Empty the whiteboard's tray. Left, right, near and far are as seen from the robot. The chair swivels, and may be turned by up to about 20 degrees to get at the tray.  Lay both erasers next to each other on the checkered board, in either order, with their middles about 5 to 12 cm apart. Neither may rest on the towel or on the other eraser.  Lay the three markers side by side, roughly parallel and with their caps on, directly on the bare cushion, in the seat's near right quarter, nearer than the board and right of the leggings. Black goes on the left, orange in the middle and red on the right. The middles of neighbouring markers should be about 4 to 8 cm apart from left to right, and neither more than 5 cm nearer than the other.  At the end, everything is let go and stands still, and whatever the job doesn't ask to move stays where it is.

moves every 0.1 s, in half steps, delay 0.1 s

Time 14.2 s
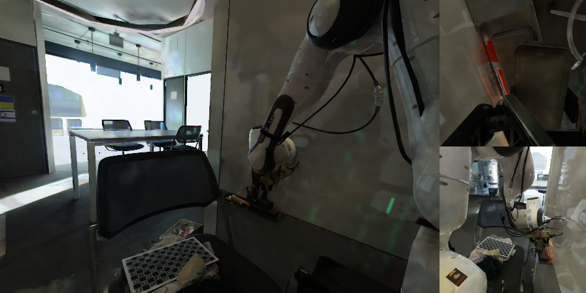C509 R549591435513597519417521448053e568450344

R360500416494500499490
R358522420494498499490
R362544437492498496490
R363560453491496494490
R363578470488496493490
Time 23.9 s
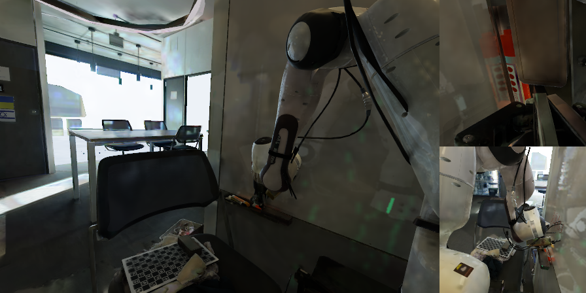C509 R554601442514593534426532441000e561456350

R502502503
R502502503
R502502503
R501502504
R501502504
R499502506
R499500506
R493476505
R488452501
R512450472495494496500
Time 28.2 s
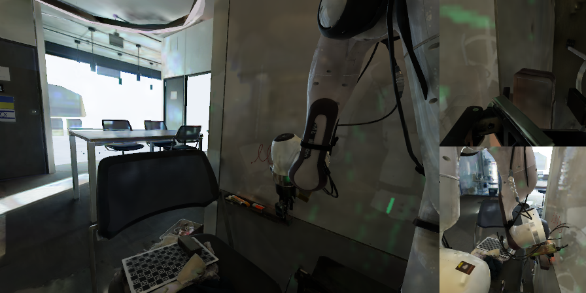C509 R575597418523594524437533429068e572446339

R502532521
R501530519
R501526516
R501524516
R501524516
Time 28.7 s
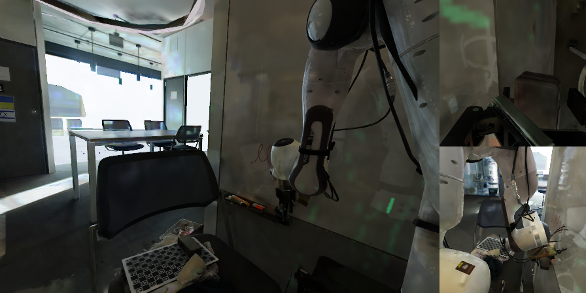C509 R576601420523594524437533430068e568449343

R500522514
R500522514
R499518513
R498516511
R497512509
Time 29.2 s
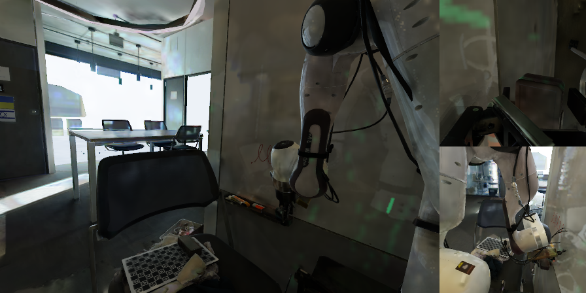C509 R577603421523594524437534430068e567450344

R497512509
R497510509
R497510509
R498510508
R499508506
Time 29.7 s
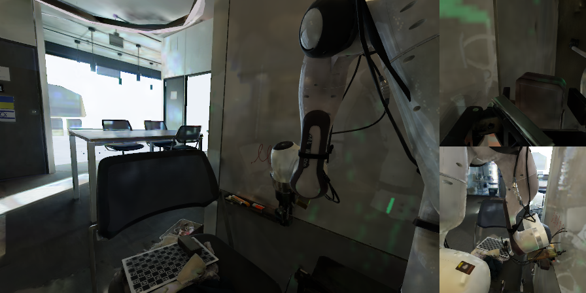C509 R576604421523594525437534430068e566451345

R501504504
hold
hold
hold
hold
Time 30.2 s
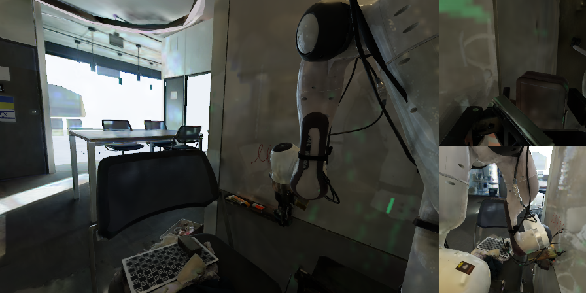C509 R576605422523594525437534430068e565452346

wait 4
R498498497
R498498497
R498498497500500500460
R498498497500500500460
R498498497500500500460
R498498497500500500460
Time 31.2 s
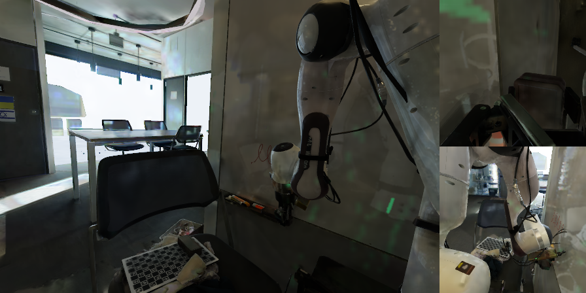C509 R576604422523594526437534430056e566452346

R499500496500500500460
R499500496500502500460
R499502496500502500460
R499502496498500501460
R499502496
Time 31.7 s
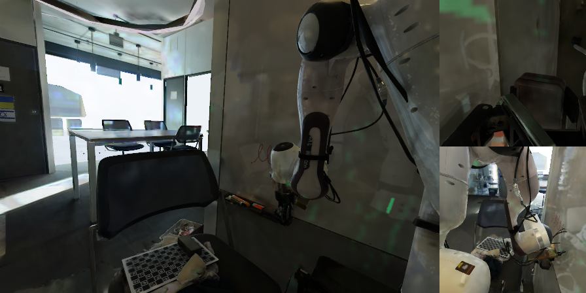C509 R576604422523594526437535430053e566452346

R499502496
R499502496
R499502496
R499502496
R499502496
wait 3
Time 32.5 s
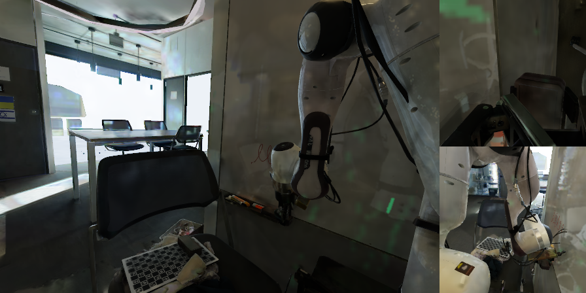C509 R576604422522594526437534430053e566451346

R498478494
R496456491
R489418488
R484386487
R438392480
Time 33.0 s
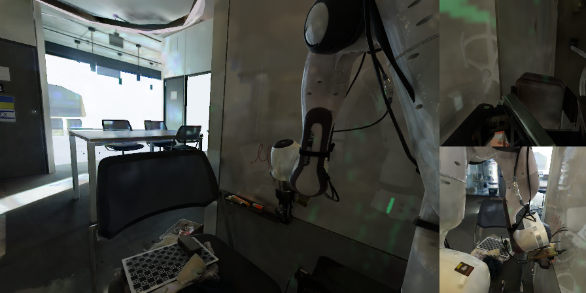C509 R576600421523594525438534430051e569449343

R398410471503502501460
R365444466502502499460
R348474469502504499460
R342498470502508499490
R343512479501510497490
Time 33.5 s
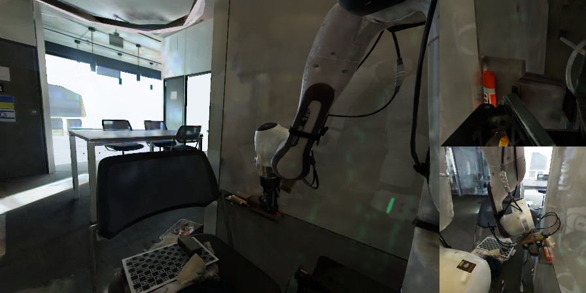C509 R554588414521595525439532428050e573442331

R346522487501514494490
R345534493500514493490
R345548493500516493490
R342560492499518491490
R342568489499520491490
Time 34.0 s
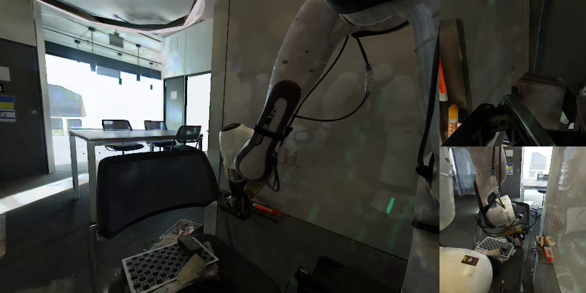C509 R526592406522595521437530429050e562445331

R341572490499520491490
R340574489499520491490
R340574489499520491490
R337576488499520491490
R336576487499520491490
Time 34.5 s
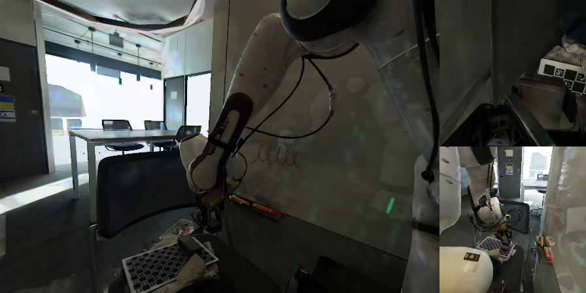C509 R498602398526595515433529432050e545456335

R340580486499520491490
R346586487500518490490
R375594494502516492490
R401604500503514493490
R434604509505512494490
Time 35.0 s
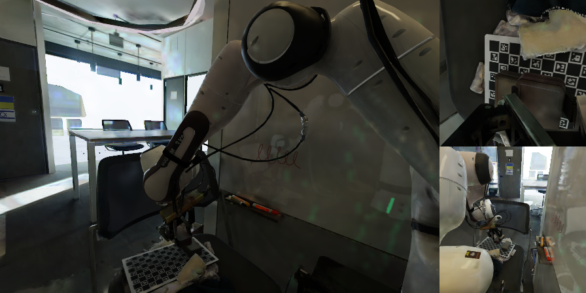C509 R473613391529595509429528435050e530472338

R457600515505510494490
R471582515505508494490
R476564511507508495490
R480546509507508495490
R481534508508508497490
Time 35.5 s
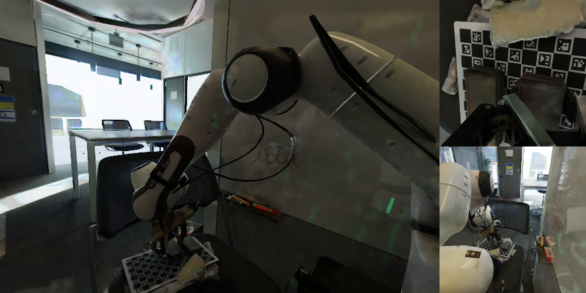C509 R468626391531595507429528436050e524484340

R484526509508508497490
R487520506508508497490
R489518505508508497490
R489518505507508495490
R491518504507506495490
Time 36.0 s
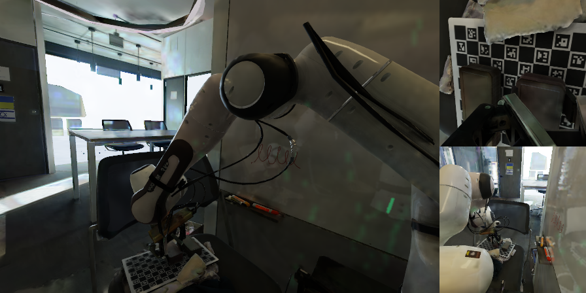C509 R467628392530595508428528436050e523487341

R491518504507506495490
R493516505505506497490
R497512507505504497490
R498506508
R502506506
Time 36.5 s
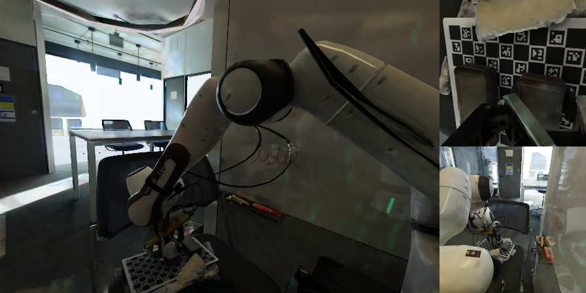C509 R465630392532594509427531439050e521489340

R502504503
R504504502
R504504499
R504504499
R504504499
R504504499
R504504499
R504504499
R503504498
R503504498
R502502499500500500523
R502502499500500500523
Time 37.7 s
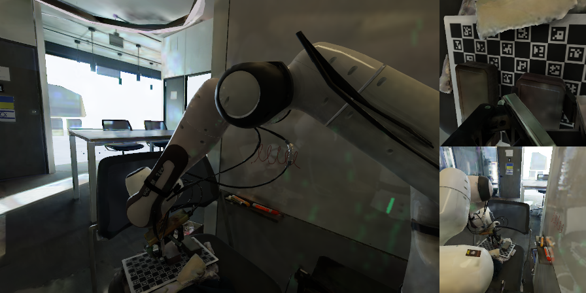C509 R465630393533594509427531439050e521490340

R502502499500500500523
R500498500501498502517
R493468497499498503508
R491442494
R509400503
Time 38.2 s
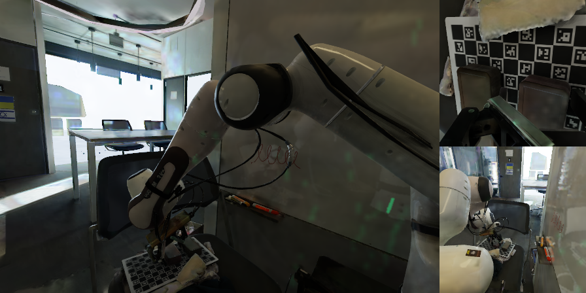C509 R467631393533594509427532440073e521489340

R530362511499498506500
R578356529500498507500
R621366543498498508500
R653386553500496510500
R667402553498494511500
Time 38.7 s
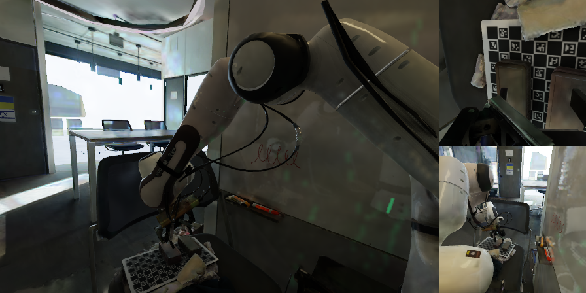C509 R475616400531595510425531442073e528477340

R669408552501492512486
R662408549501492512486
R655406546502490511479
R653406546503490512489
R649406551503490512482
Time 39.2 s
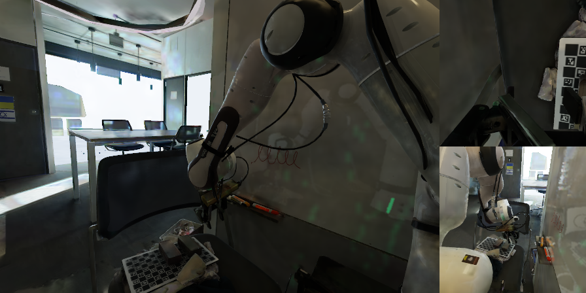C509 R505606414525596510422526443055e544462343

R647408555503490512490
R626416578502490511482
R605424600502490511490
R554442625503490508482
R509460644502492506491
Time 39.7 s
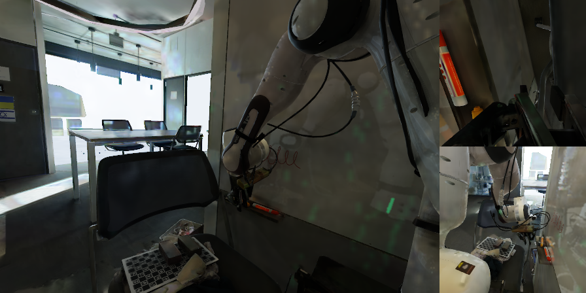C509 R532596429519598511421522443031e558454345

R475482643501492504485
R456502634498492501493
R459524603497492499493
R468532578494494499500
R478522549494494499500
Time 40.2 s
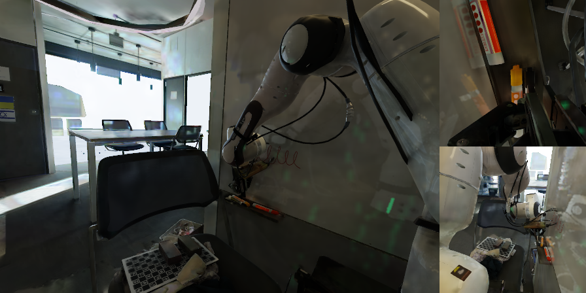C509 R532595451517598514421522443015e558461353

R483504531496494501500
R485488520496494501500
R486478512496496501500
R486474507496496501500
R487476506496496501500
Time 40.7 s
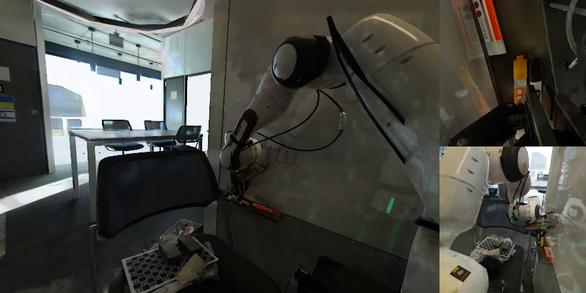C509 R531599455517597514422522442015e556467358

R489480505
R494486502
R499492498
R502496496
R501496494
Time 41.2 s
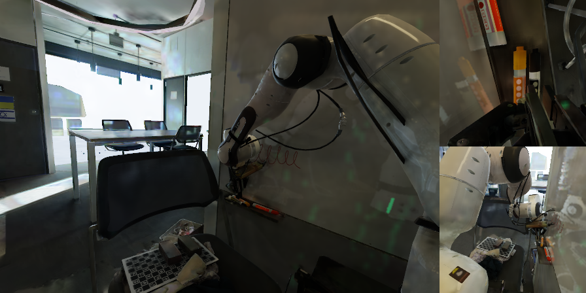C509 R529597456517598513422521440015e556467358

R501496494
R501496494
R501496494
R502498496
R501498494
R501500494
R501500494
R502500496
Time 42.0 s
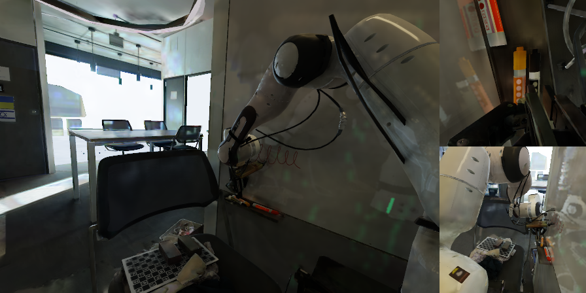C509 R529597456517598512422521440015e556466358

hold
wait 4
R501508504
R503516505
R503522505
R504528509
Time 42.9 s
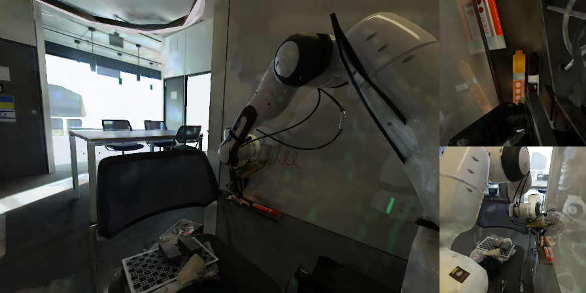C509 R530597455517598512422521440015e556466358

R503530512
R503532515
R502532518
R502532518
R502530521
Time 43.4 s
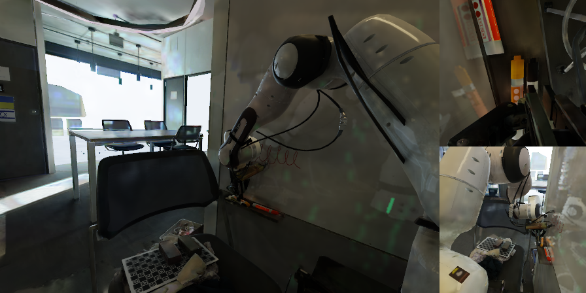C509 R531599454517598511423521440015e556467358

R502530521
R503528522
R503528522
R501526523
R501526523
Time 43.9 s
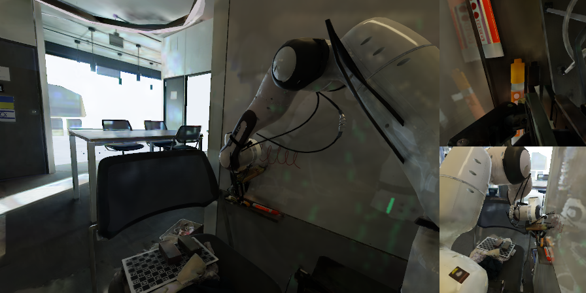C509 R531602454517598511422521440015e556468359

R499524523
R499522523
R499520523
R499520523
R497520521
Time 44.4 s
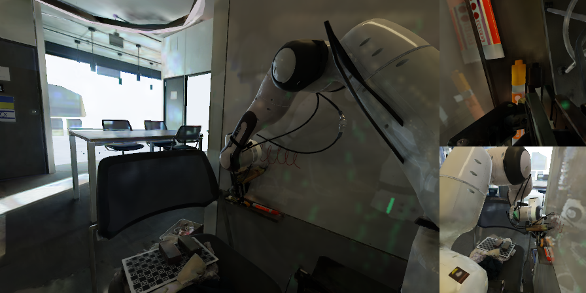C509 R532602454517598511422521440014e556469360

R497518521
R496516515
R497514509
R498508504
R500508500
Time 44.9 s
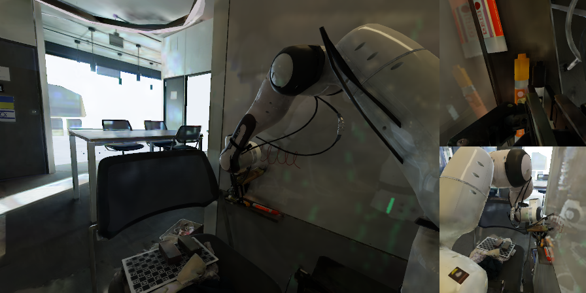C509 R531604457517598513422521441015e556470361

R502506499
R502506499
R502506499
R502506499
R502506499
R501506497
R501506497
R501506497
R501506497
R501506497500498500485
R501506497500498500485
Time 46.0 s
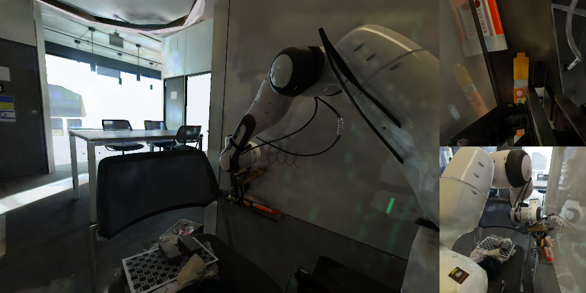C509 R531604457517598513422521441014e556471361

R501506497500500500486
R501504497
R501504497
R501504497
R501504497
R501504497
R501504497
R501506497
R501504497
R501504497
R501504497
R501504497
R501504497
R501504497
R501504497
R501504497
R501504497
R501504497
R501504497
R501504497
R501494494
R500484493
R500468490
R500454486
R500454486
R500454486
R501458484
R503460483
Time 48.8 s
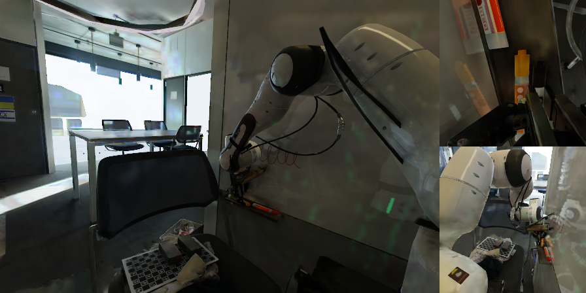C509 R531603458516598513422521441014e556470361

R504466481
R506474481
R505484487
R504494492
R504500499
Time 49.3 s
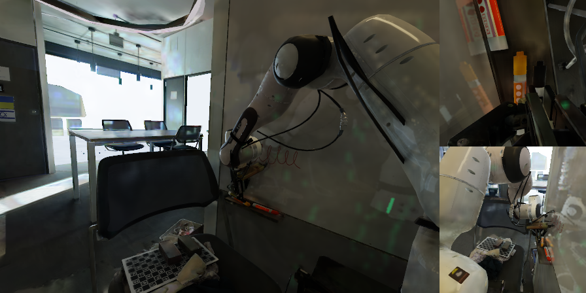C509 R531598456516598513422521441014e557467358

R502504503
R502504506
R500504507
R499504506
R499504506
R497504507
R499504506
R499504506
R499504506
R496480498
R496456491
R500438454
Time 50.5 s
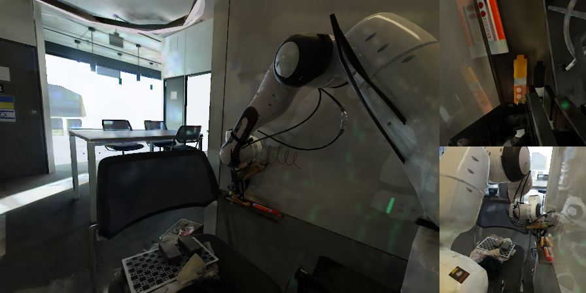C509 R531598455517598513422521441014e557465357

R507424415
R519444366
R531470329498500501490
R528504311
R523530307499500506490
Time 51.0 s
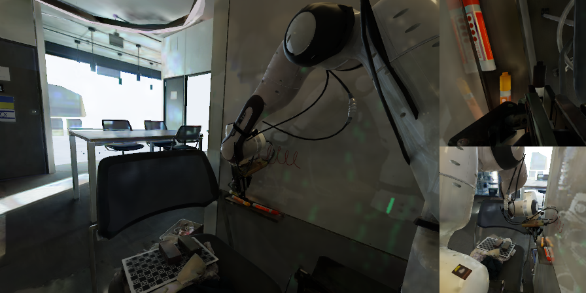C509 R532591441517598511424521439014e559457349

R510552313498500508490
R498564324498498511490
R490572337497498514490
R483576344497498514490
R479578349497498514490
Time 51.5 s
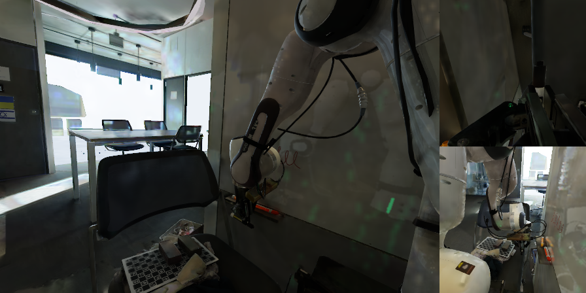C509 R532605409514599508425515436014e559452342

R474584353495496513490
R472592359495496513490
R472596367495498513490
R475596393497500509490
R480596417497502509490
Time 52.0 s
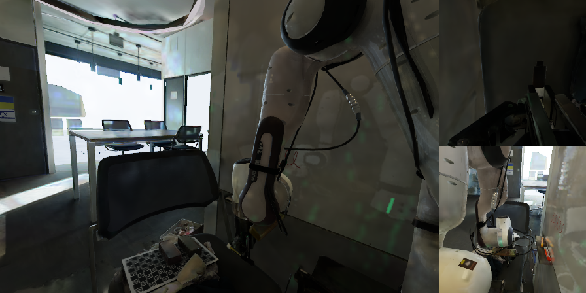C509 R529621383507600504427508432014e551456343

R482588449500502507490
R487582470501504504490
R487566487501504504490
R486554497502506503490
R485538503503506505490
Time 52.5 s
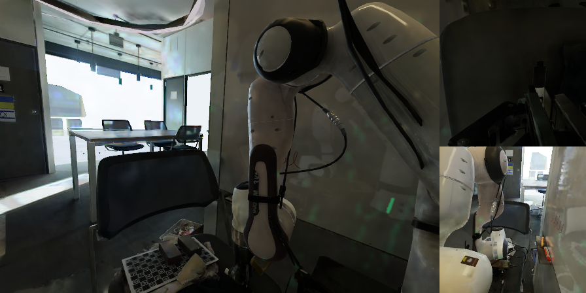C509 R528636373506600503428506431014e541468347

R485526503503506505490
R487514502502506503490
R488506501502508503490
R488500501502508503490
R488498501502508503490
